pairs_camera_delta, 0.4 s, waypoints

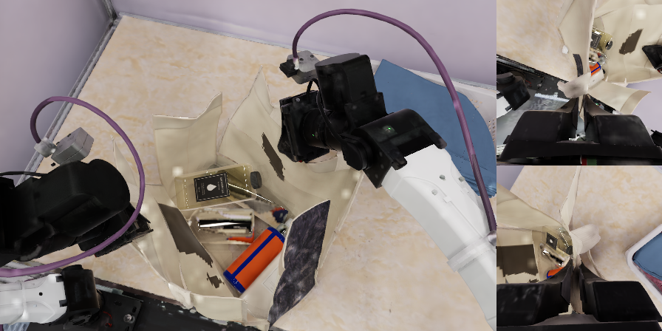R 65 -39 664, -48 -16 86, 85 -34 41, 12. L -155 87 557, 27 -5 96, 84 -49 -26, 7. Camera 801, 2 -45 -89

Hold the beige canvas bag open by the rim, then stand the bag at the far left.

R: position x=+10 y=+15 z=-13 rotation rx=-0.8 ry=+0.3 rz=-3.2 grip=+75 | L: position x=+0 y=+1 z=+0 rotation rx=+0.0 ry=+0.3 rz=+0.7 grip=-7
